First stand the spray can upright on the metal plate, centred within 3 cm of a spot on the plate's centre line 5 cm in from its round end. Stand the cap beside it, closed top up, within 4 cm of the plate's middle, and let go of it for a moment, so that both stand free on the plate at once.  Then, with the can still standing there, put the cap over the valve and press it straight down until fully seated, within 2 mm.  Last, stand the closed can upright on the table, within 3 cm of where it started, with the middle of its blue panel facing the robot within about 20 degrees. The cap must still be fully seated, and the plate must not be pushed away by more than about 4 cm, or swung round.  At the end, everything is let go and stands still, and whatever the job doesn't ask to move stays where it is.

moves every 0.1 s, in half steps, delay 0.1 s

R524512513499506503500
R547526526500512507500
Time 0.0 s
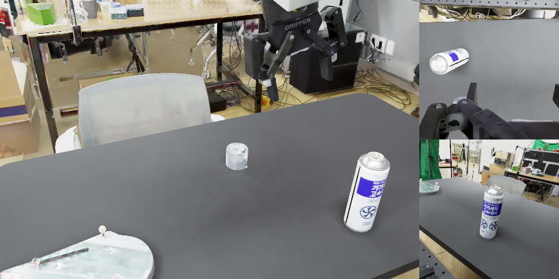C532 R538566380524597499409523465088e593479287

R548526527500512507500
R562532533501514509500
R568536535504514509500
R577540541504516509500
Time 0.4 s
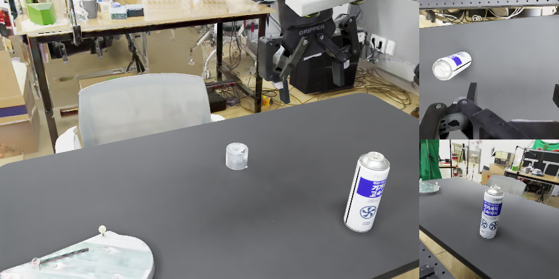C532 R545571385520598496406518473088e593479287

R566530532505512507500
R569530533505512507500
R570532534507512507500
R579540540507514507500
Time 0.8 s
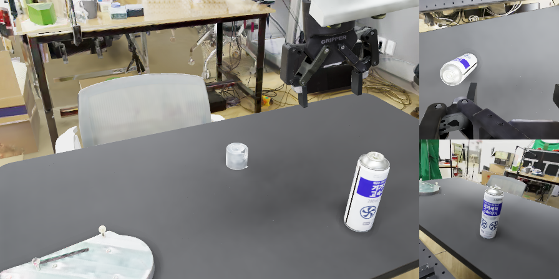C532 R554576390516599495403515481088e592479287

R565532531506508505500
R565536531505510507500
R564542533506512508500
R573550539506514508500
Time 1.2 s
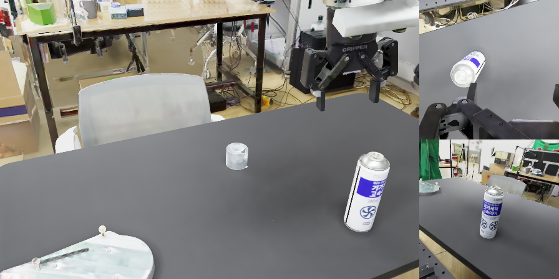C532 R563581394511599496401511489088e592479288

R560542531505510507500
R563546532503510505500
R563550534505512507500
R565554535505514507500
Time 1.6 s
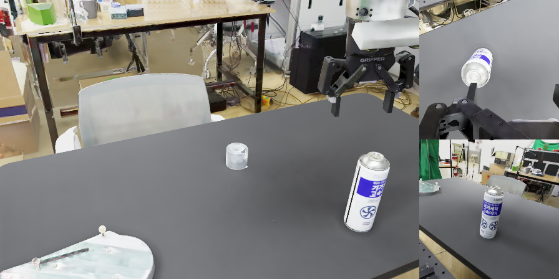C532 R572587399507600497400507497088e591478292

R551542525503510505500
R546540521502508503500
R538536520504508502500
R538534520505506504500
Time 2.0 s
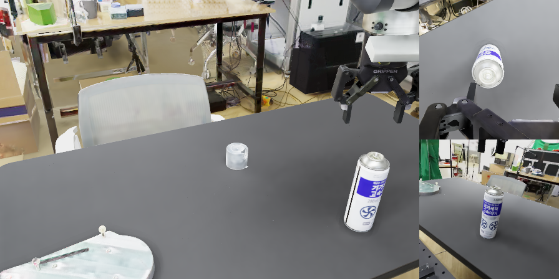C532 R578593403503600498400503505088e590476297

R536532517504506502500
R531526513
R524522510503502501500
R521520510504502502500
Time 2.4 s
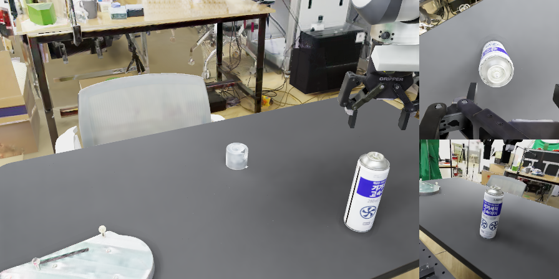C532 R581597405502600499400502509088e590475300

R523518508
R522518507502502503500
R522518507
R519518506501502502500
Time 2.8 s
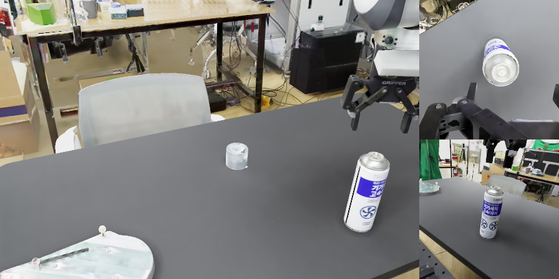C532 R584599406501600499401501511088e590475302

R515514504
R511510502
R508506502
R507502503
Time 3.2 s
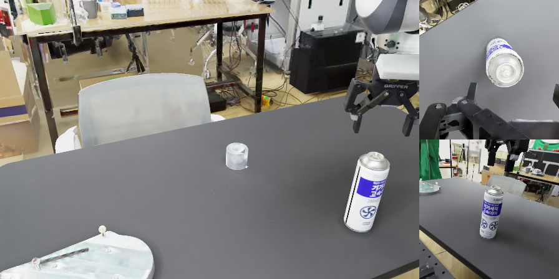C532 R585600406501600499401501512088e590475304

R506502501
R504502499
hold
hold
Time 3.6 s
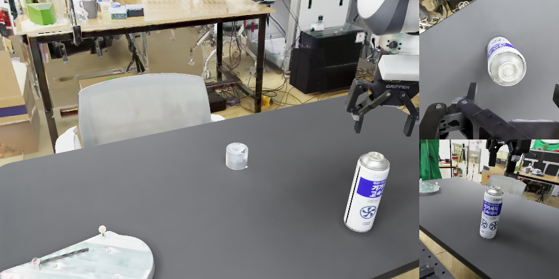C532 R586601407500600500401500511088e590475304

hold
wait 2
R497524499
R497550499
R496572498
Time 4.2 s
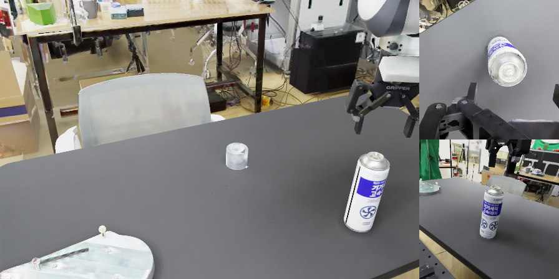C532 R586603407500600501401500511088e590475306

R496582498
R496566501
R497556502
R495546503
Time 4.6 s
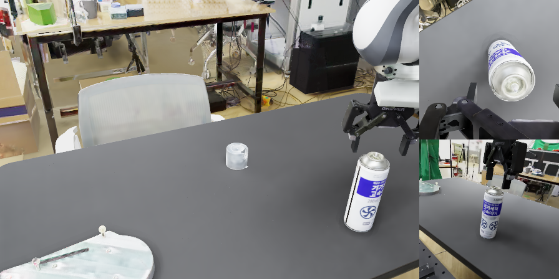C532 R586613406501600500401501511088e589474313

R495540503
R495536503
R494526502
R494522502
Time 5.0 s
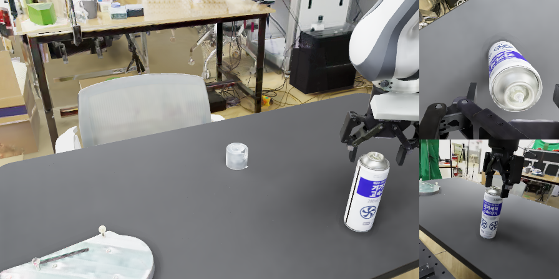C532 R586618406501600500401501511088e588474319

R494520502
R494520502
R494522502
R493524500
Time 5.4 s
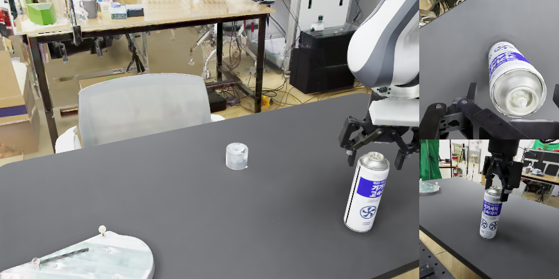C532 R586620406501600500401501511088e588474322

R493518500
R493512500
R493508500
R494504502
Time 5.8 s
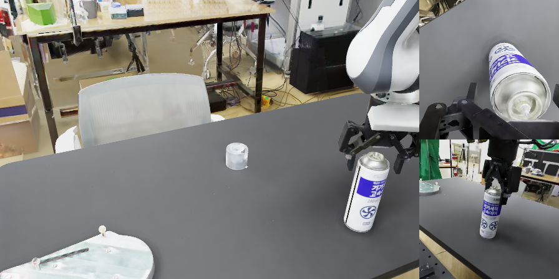C532 R586622406501600500401501511088e588474324

R494502502
R494502502
R494502502
R494500502
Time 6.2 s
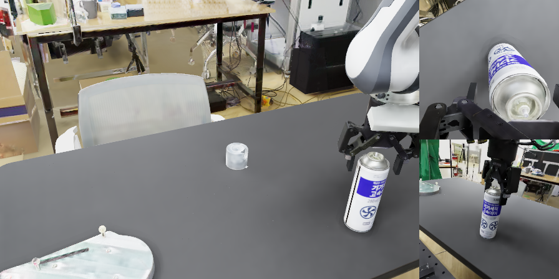C532 R585623406500600500401500511088e588474325

R497500502
hold
hold
hold
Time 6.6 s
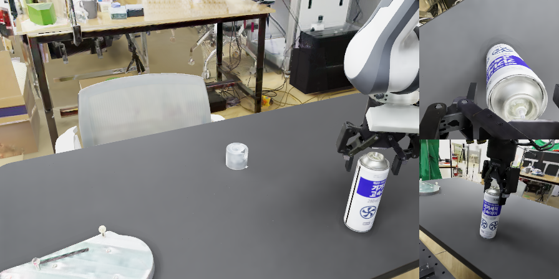C532 R585623406500600500401500511088e588475325

hold
R501500502500500500460
R501500502500500500460
R500500500500500500460
R500500500500500500460
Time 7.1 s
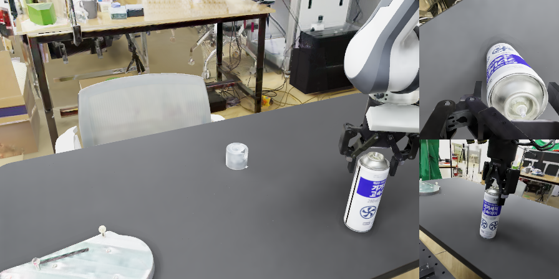C532 R585623406500600500401500511067e588475325

R500500500500500500460
R500500500500500500460
R500500500500500500460
R500500500500500500460
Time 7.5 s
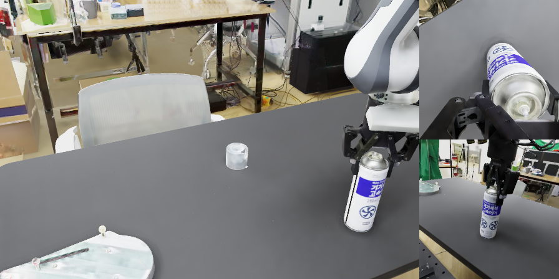C532 R585623406500600500401500511061e588474324

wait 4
R497468499500504500490
R496436498500508500490
R472400490500514500490
R447368483503520501490
R421382474503520501490
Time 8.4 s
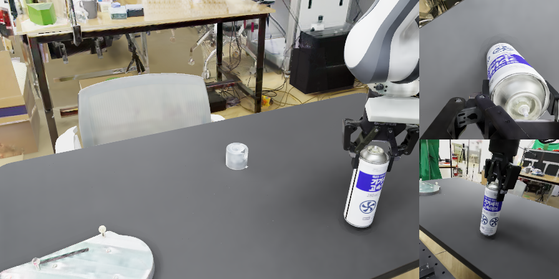C532 R583616407500600499401500515061e588474319

R407406464504520499490
R406436458503518498490
R433464463501514497490
R438480463501514497490
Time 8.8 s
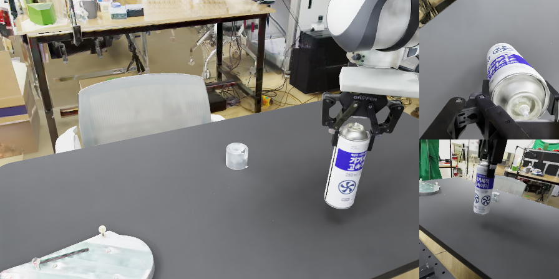C532 R568605405499600500402499521061e588474307

R435488462499514498490
R422490461499516498490
R437490466501512497490
R436490467501512497490
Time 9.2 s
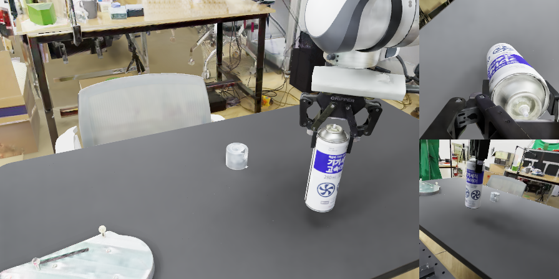C532 R557605401499600500403499526061e587475306

R431490467501514497490
R421490467501516497490
R437488473501514497490
R432488476501512497490
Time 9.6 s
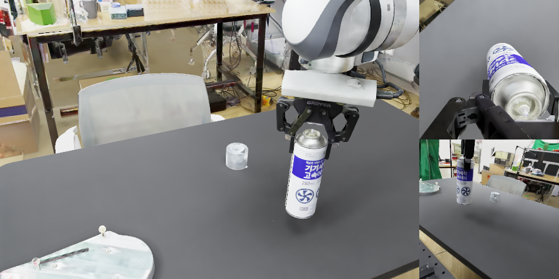C532 R546605397499600500405499530061e586475305

R428490480501514497490
R416492478501516497490
R431494482501512497490
R427496482501512497490
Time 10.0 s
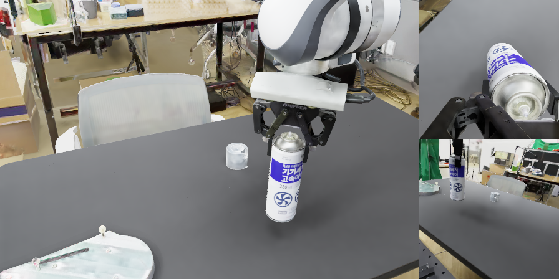C532 R535604393499600500406499534061e584475306

R423496483499514498490
R411496481499516498490
R428496484500514500490
R425496483500512500490
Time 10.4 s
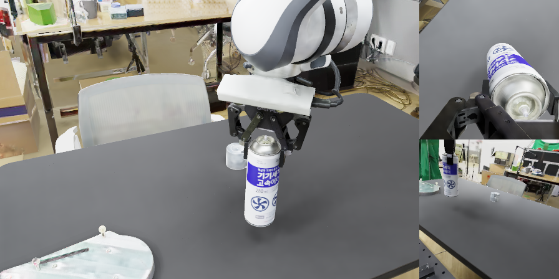C532 R524604390500600500407500538061e582475308

R423498483500514500490
R410496482502514499490
R425498486502512499490
R422498486501512497490
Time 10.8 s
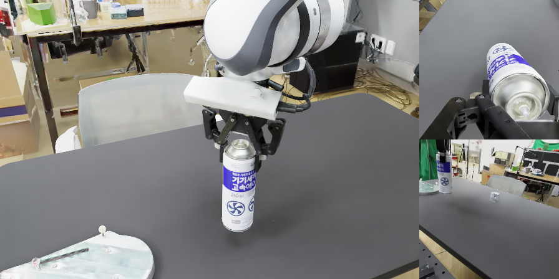C532 R513604387499600500409499542061e579475312

R420498487501514497490
R413498487502514496490
R430498490502512496490
R427500490502512496490
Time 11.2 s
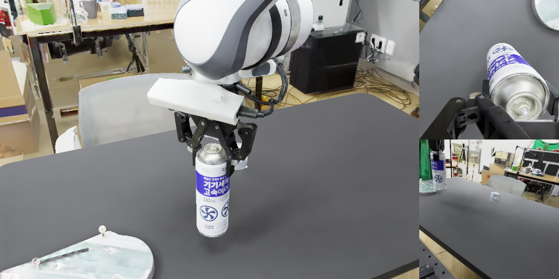C532 R501605384499600499411499546061e576475316

R424500489502512496490
R413498487502514496490
R430498490502510496490
R426498488501512497490
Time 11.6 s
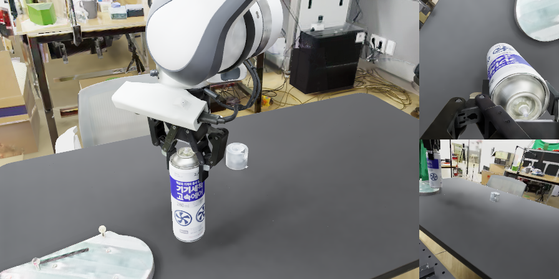C532 R490605381499600500413499550061e572476322

R423498487502512496490
R418496486502512496490
R437496490502510496490
R444496490501510494490
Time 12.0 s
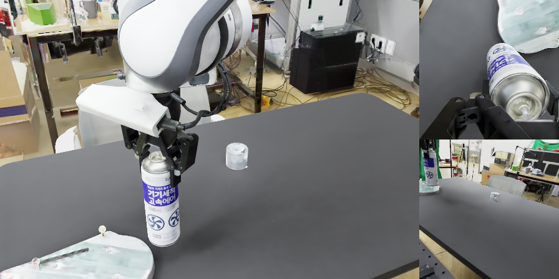C532 R479605378498600500415498553061e568477328

R454496493501510494490
R458494495501510494490
R461494496501508494490
R472492498501506494490
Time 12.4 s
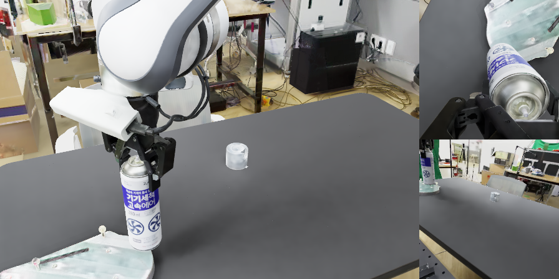C532 R472606376498600499417499556061e565479332

R476492500503506493490
R480492499504506495490
R482492498504506495490
R482492498504506495490
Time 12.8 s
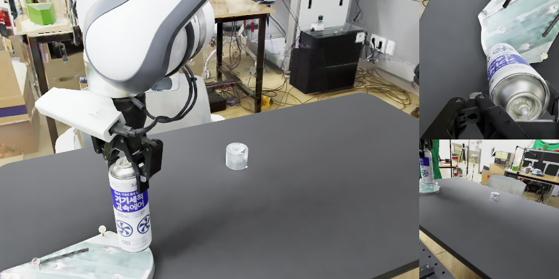C532 R468606376498600499418499557061e563480335

R484492499504506495490
R486490500504506495490
R492490503504506495490
R496490505504504495490
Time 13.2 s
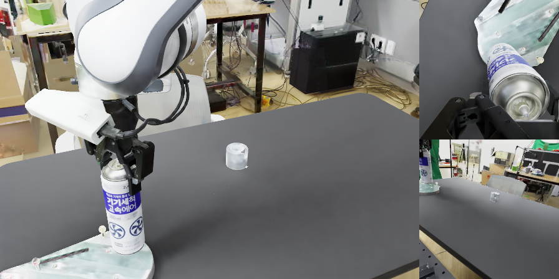C532 R465606375498600499419499558061e562481336

R502490506504504495490
R503490505504504495490
R503490505504504495490
R505490504504504495490
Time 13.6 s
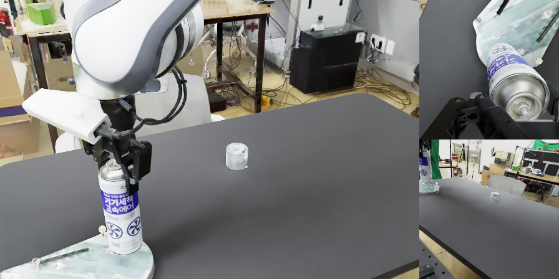C532 R465606375498600499419499558061e562481337

R502492503504502495490
R501494502
R503496501
hold
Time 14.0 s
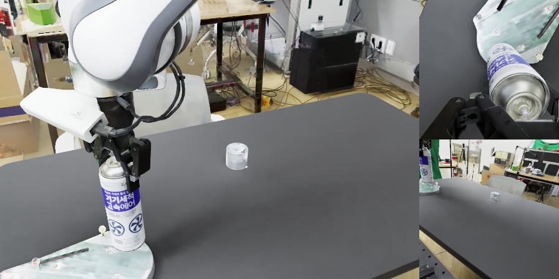C532 R465605375500600500419500559061e562481337

hold
hold
R500522500
R498538501
R498542501
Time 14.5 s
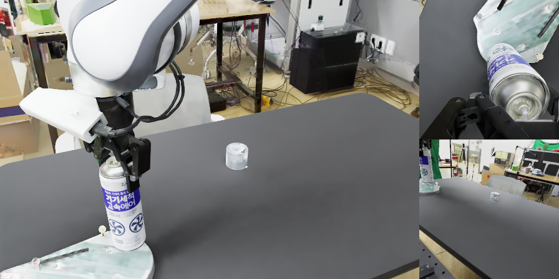C532 R466606375501600501419501559061e561481337

R493548500
R489546502
R489540502
R489534502
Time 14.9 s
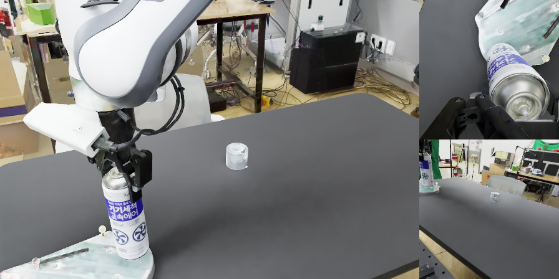C532 R466612375502600500419502559061e560483341

R489530502
R492526503
R492524503
R492524503
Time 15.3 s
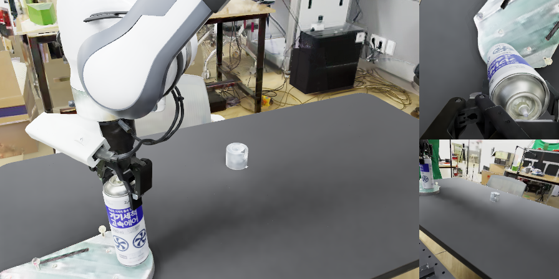C532 R466615375502600500419502559061e558484343

R492524503
R494520502
R494516502
R494510502
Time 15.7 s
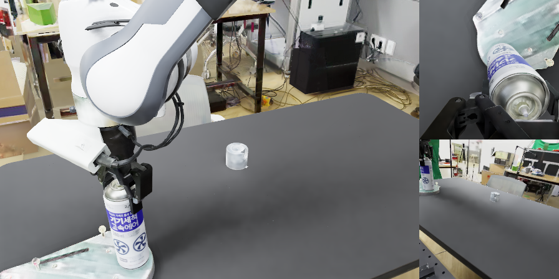C532 R465617375502600500419502559061e557485344

R494508502
R494506502
R494506502
R496506501
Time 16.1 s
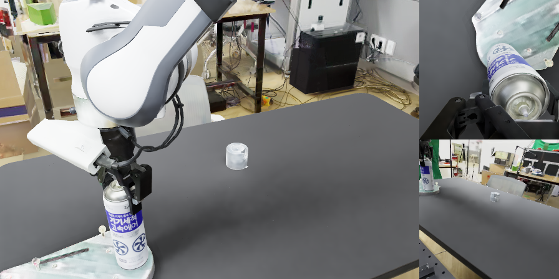C532 R465617376501600500419501559061e557485344

R500506500
R502504499
R503502498
R504502499
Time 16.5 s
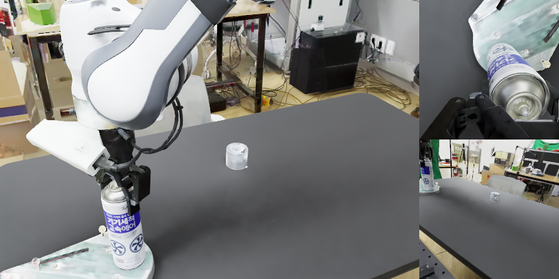C532 R464618376500600500419500559061e557486344

R504502499
R506502498
R506502498
R506502498
R506502498
R504502499
R504502499
R504502499
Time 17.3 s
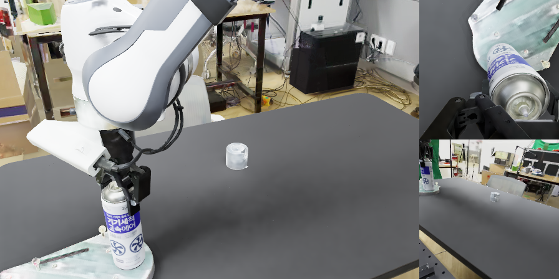C532 R464618376500600500419500559061e557485344

R504502499
R504502499499500498527
R504502499499500498527
R504502499499500498527
R500498500500500500521
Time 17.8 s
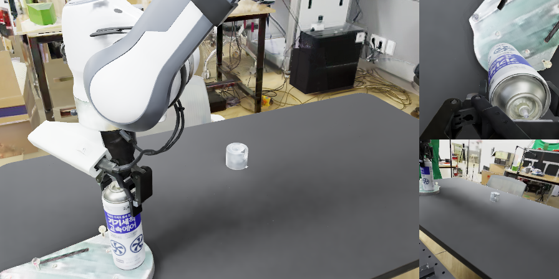C532 R465619375501600500419501559076e557485344

R494494502500500500512
R491492501
R491492501
R491492501
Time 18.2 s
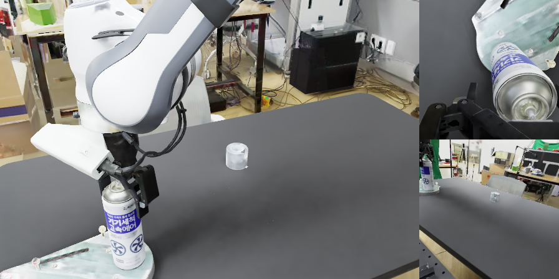C532 R466619375501600500419501559088e557485344

R491492501
R496494501
hold
hold
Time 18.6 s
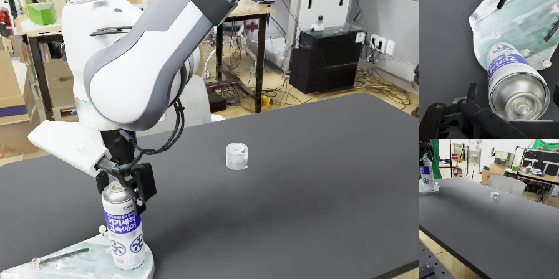C532 R464618376500600501419500559088e557485344

hold
R502470496
R502438499
R515410519
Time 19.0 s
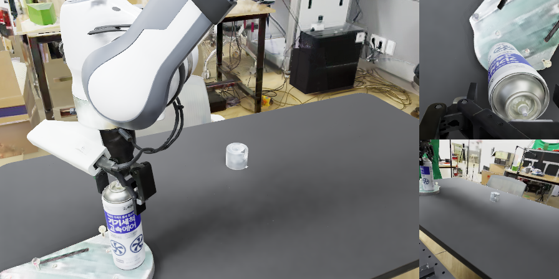C532 R464616376501600500420501559088e558484342

R529394538
R548428562
R558468574
R562508576
